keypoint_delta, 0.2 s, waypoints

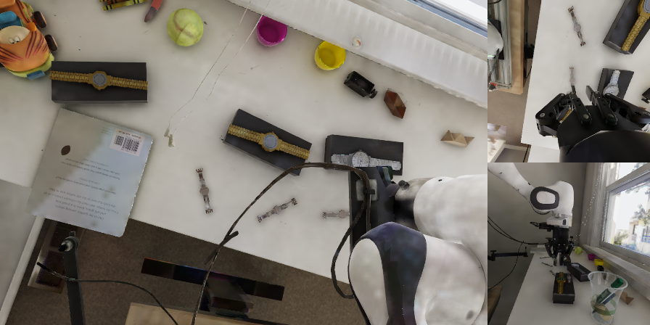R 356 653 -26, 1 100 -1, 0 1 100, 32. Camera 709, 21 98 7, 98 -21 0

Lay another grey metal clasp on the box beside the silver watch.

R497525480500502509496500500
